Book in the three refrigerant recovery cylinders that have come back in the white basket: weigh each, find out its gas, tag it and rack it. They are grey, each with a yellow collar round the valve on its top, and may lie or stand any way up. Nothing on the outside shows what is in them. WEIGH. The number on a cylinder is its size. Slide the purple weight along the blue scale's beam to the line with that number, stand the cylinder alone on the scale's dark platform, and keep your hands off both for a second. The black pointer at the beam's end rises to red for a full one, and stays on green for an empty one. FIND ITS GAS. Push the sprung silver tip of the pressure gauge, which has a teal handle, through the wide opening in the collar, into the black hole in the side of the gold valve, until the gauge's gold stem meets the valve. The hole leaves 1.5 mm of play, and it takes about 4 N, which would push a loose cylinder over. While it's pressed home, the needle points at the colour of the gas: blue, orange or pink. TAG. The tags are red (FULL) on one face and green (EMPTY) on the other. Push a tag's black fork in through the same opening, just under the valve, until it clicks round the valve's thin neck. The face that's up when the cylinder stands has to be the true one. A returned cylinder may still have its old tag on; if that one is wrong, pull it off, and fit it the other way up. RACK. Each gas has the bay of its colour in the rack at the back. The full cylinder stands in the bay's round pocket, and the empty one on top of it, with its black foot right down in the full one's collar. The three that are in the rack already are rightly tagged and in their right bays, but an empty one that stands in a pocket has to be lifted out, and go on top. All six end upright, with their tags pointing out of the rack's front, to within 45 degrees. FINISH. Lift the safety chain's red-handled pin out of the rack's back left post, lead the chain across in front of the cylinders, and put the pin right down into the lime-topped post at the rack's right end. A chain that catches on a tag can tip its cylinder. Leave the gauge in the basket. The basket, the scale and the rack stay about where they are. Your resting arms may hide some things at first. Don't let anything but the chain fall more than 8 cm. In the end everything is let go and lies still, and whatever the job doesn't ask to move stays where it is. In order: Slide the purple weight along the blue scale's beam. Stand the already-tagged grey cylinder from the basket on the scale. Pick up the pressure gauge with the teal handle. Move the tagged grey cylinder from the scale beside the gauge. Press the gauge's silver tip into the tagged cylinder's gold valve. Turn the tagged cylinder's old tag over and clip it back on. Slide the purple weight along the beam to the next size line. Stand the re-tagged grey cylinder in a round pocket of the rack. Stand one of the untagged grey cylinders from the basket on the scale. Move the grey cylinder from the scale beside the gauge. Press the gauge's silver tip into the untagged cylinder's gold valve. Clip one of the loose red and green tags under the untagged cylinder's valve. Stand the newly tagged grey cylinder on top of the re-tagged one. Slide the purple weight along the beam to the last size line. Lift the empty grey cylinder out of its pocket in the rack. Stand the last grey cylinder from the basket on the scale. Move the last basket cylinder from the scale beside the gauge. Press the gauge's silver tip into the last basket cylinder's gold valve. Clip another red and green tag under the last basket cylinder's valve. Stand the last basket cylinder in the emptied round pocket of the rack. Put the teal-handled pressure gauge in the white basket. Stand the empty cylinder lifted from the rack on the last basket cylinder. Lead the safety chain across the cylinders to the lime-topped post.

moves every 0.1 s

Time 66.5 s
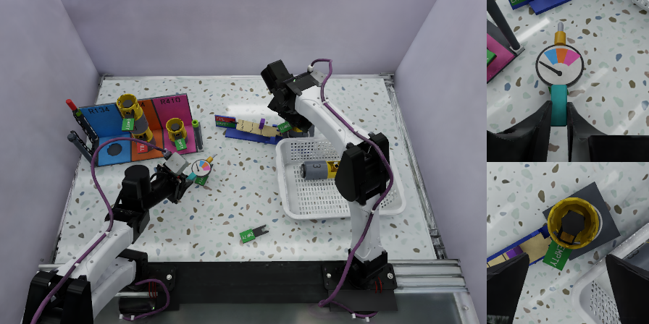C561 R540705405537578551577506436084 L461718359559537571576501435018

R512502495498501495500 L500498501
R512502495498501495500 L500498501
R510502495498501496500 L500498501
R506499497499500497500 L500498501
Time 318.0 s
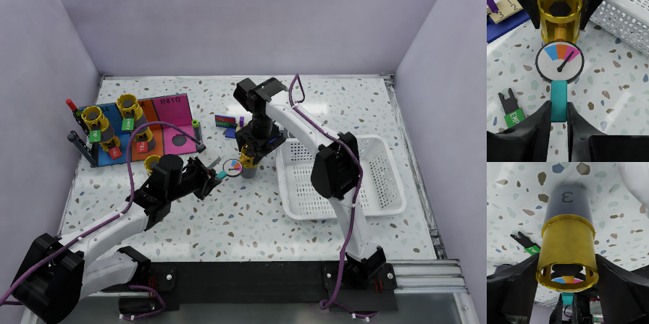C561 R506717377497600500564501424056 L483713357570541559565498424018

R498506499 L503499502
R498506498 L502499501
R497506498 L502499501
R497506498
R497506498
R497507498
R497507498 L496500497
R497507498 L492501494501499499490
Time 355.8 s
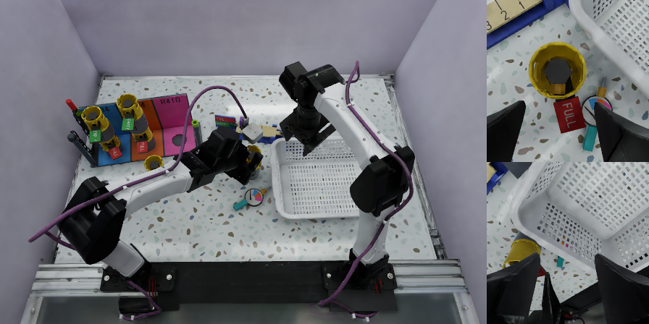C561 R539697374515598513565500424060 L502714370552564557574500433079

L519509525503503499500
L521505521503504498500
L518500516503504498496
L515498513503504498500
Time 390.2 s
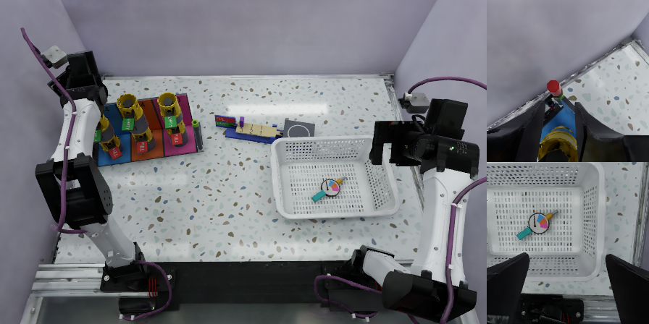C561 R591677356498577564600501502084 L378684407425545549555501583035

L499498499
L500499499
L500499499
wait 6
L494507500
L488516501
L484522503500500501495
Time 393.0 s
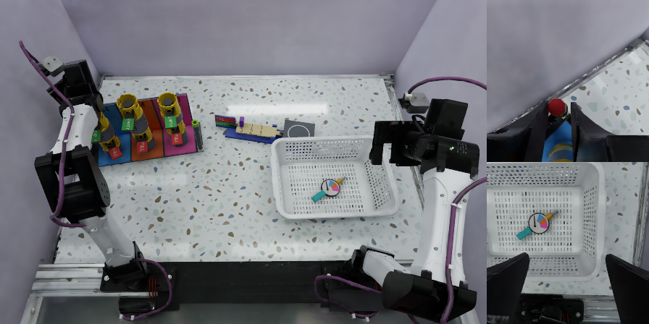C561 R591677356498577564600501502084 L371694409425545549556501583026

L499497500501499500474
L499498499501499500474
L499498499501499500483
L499498499501499500485
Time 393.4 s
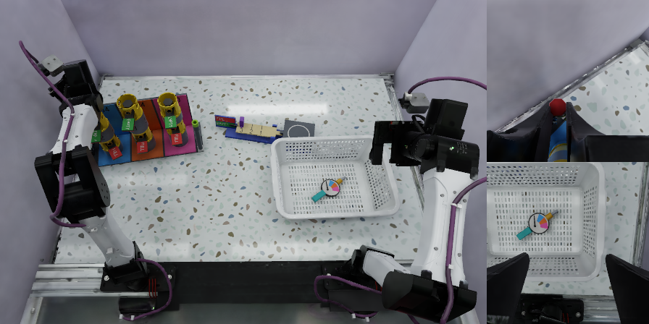C561 R591677356498577564600501501084 L371694409425545549556501583016

L500498499501499500485
L500498499501499500485
L500492499
L500486499
L499480499
L499474499
L499469499
L500467499
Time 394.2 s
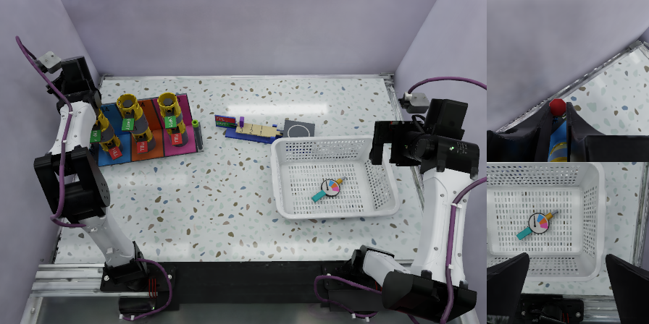C561 R591677356498577564600501501084 L371691409426545549556501583016

L500467499
L500467499
L500472499
L500479499
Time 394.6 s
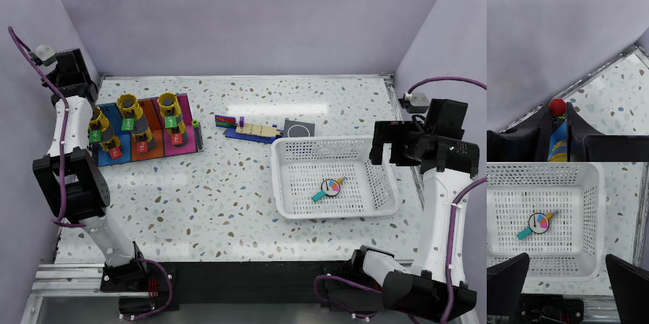C561 R591677356498577564600501501084 L370685409425545549556501583016

L500485498
L500487498
L500486500
L500485500
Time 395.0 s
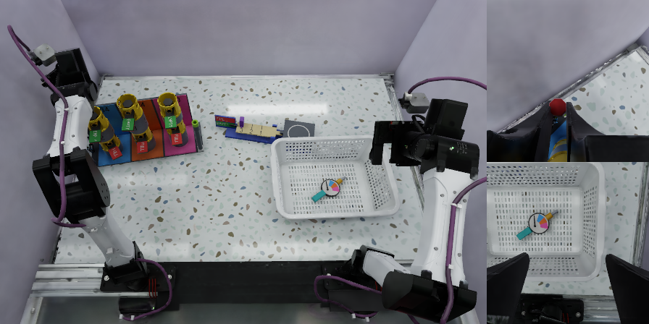C561 R591677356498577564600501501084 L371685409426546549556502583016

L500486501
L500489500
L500494500
L500496499
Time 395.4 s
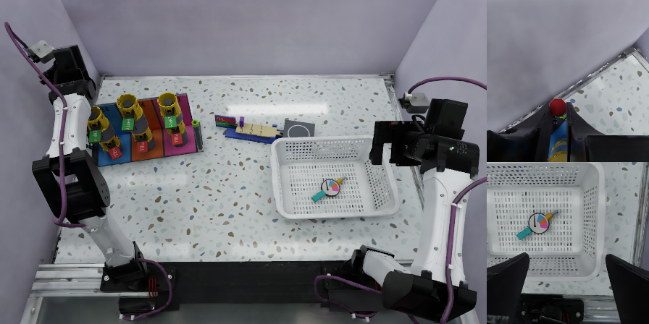C561 R591677356498577564600501501084 L370683409425545549556501583016

L500496499
L500496499
L500497499
L500497499
L500497499
L500497500
L500497500
L500497500
L500497500
L501498500
L501498500
L500498500
L500498500
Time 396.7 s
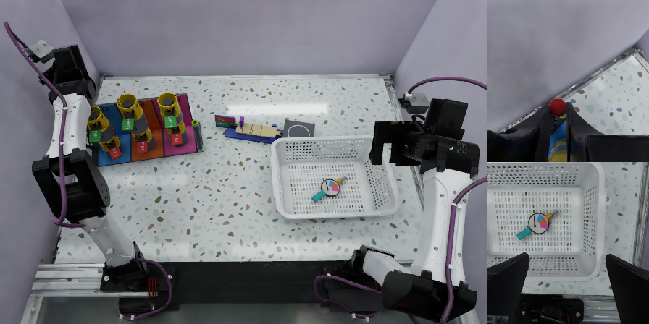C561 R591677356498577564600501501084 L370682409425545549555501584016

hold
hold
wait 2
L505487497500502500490
L510474493500504500490
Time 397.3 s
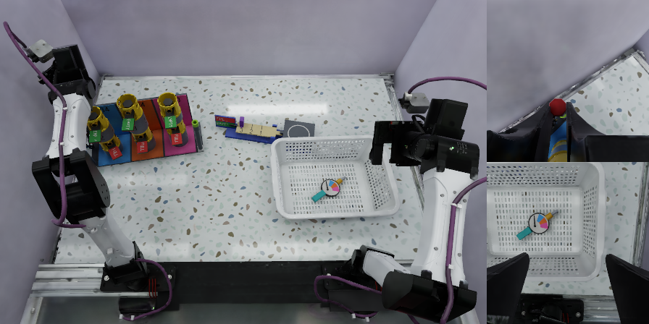C561 R591677356498577564600501501084 L370681408425545549555501584016

L516469481500507500490
L521469470500508500490
L525478465498510500490
L527498461495513499490
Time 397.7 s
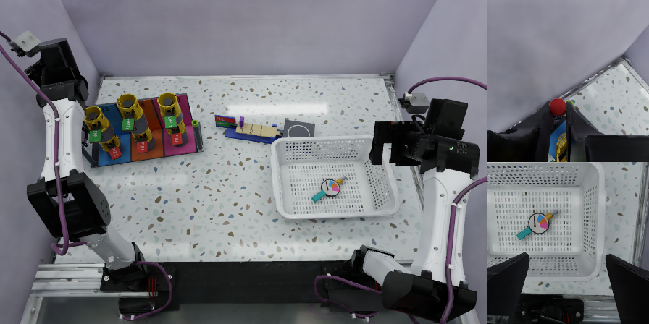C561 R591677356498577564600501501084 L374665399425538554557495582016

L528517462491515498490
L528531463489516498490
L522530476490514498490
L523527477491515498490
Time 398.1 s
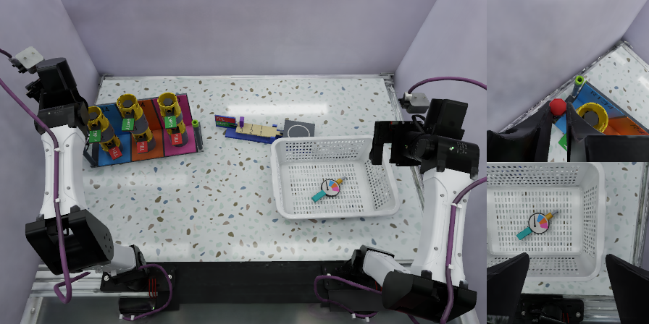C561 R591677356498577564600501501084 L380665386430539560564497577016

L524526477493517499490
L528531471492520499490
L524527479493517499490
L528522484495519499490
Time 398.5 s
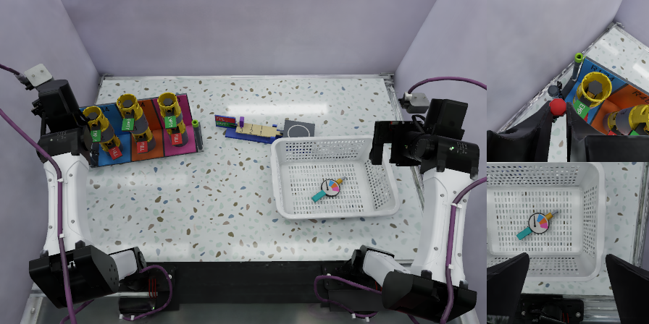C561 R591677356498577564600501501084 L387666376438539568573497568016

L531526487494520499490
L538536483492523499490
L542535481492524499490
L545532481493525499490
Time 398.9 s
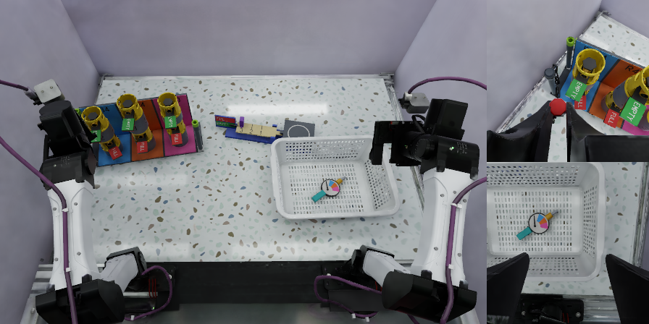C561 R591677356498577564600501501084 L395669368448538576582498557016

L547533483493526499490
L549537485491526499490
L551538487490525499490
L553538489490525499490
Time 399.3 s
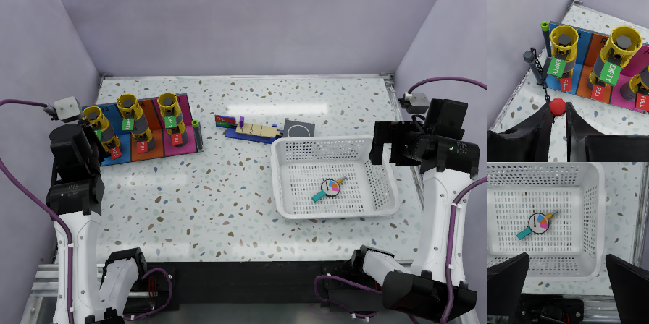C561 R591677356498577564600501501084 L407671361463536586592498540016

L541535494490520499490
L540536494490518499490
L541535495490518500490
L550538493490520500490
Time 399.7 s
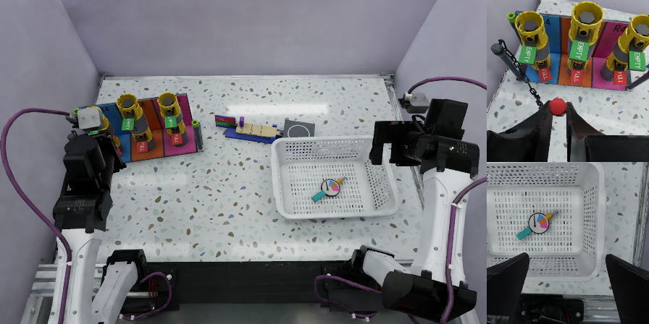C561 R591677356498577564600501501084 L420674358479537591597498523016

L538534494490515500490
L535532494491513501490
L535532494491512501490
L544534492491514501490
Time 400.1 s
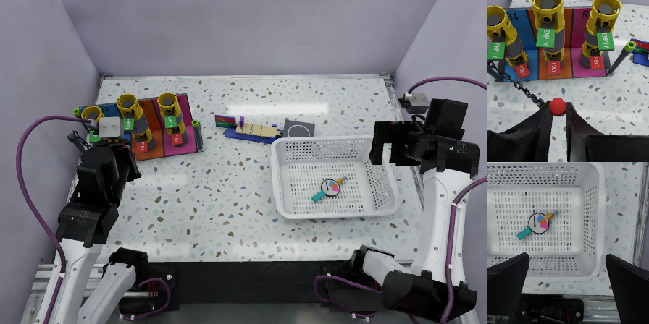C561 R591677356498577564600501501084 L431676355493536593600499508016

L536533494491512501490
L534531499491510501490
L535530504492509502490
L544530507492512502490
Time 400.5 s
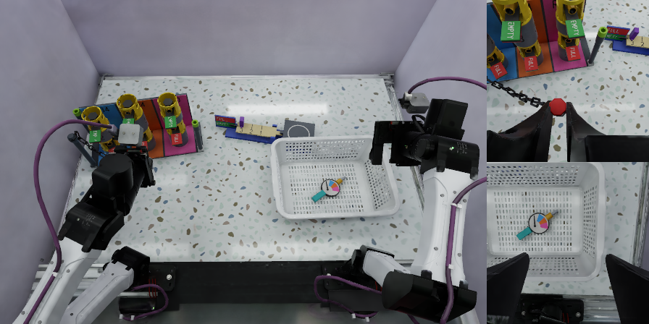C561 R591677356498577564600501501084 L442679353505537593600499495016

L539529508492511502490
L536526518494508502490
L536521525495507501490
L544519531496509501490
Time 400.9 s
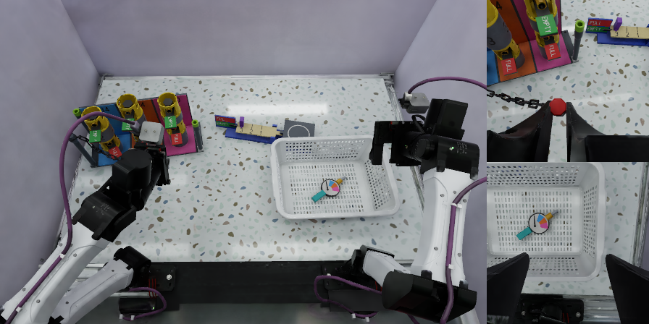C561 R591677356498577564600501501084 L451683357511541590599500488016

L538518526496508501490
L536512530498508500490
L534504534500508498490
L538498542502509497490
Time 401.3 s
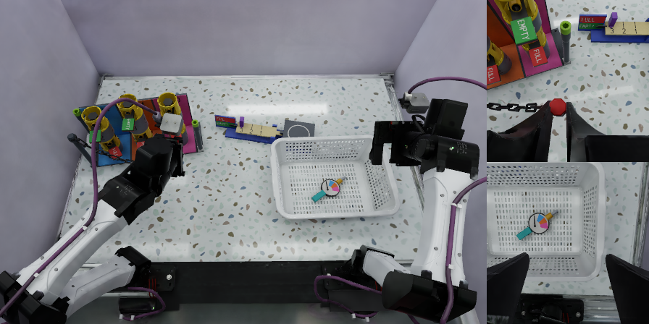C561 R591677356498577564600501501084 L459687365513545588599502484016

L533499535501509498490
L526500538501508498490
L518499539501507499490
L515497544501506499490
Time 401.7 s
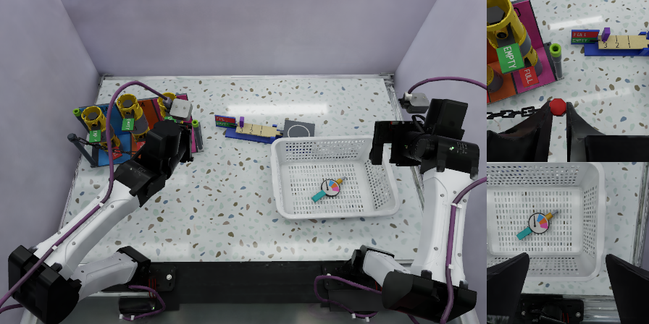C561 R591677356498577564600501501084 L462686375515544588599501483016

L516501534500506499490
L515503528500507499490
L514502524500507499490
L512500525500507500490
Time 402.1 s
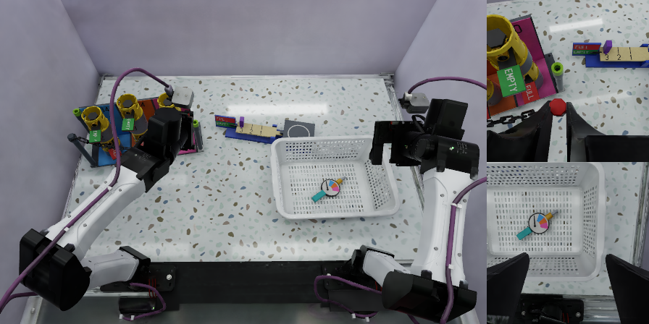C561 R591677356498577564600501501084 L463685382515544589599500483016

L512502525500507500490
L512505518499507500490
L512506515499507500490
L511505514499507500490
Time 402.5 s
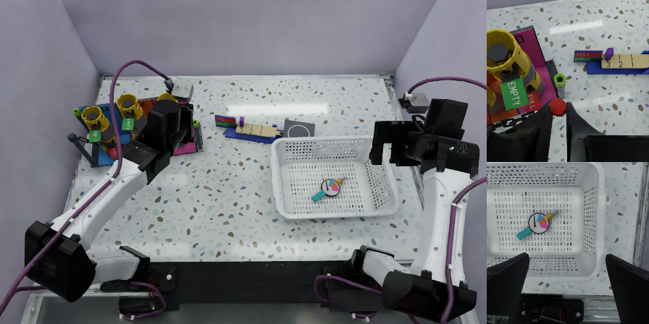C561 R591677356498577564600501501084 L463684386515543589599500483016

L511504516499507500490
L510505517499506500490
L510505517498506500490
L510507514498506500490
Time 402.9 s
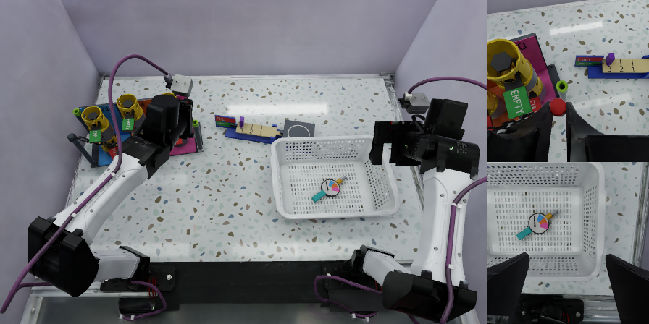C561 R591677356498577564600501501084 L462683389515543589599500483016

L511508511498507500490
L511510508498507500490
L512510507498507501490
L511510507498506501490
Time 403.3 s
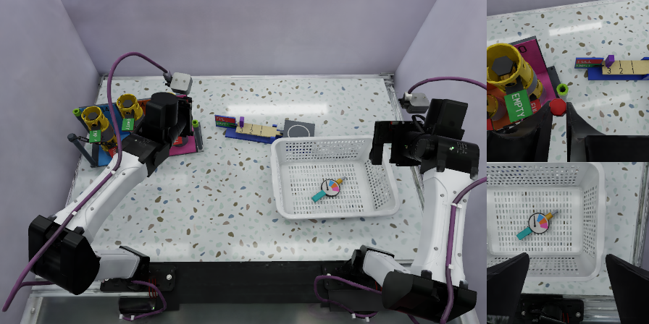C561 R591677356498577564600501501084 L462682390516543589598500482016

L511510507498506501490
L510509506498505500490
L507505504499504500490
L504499502
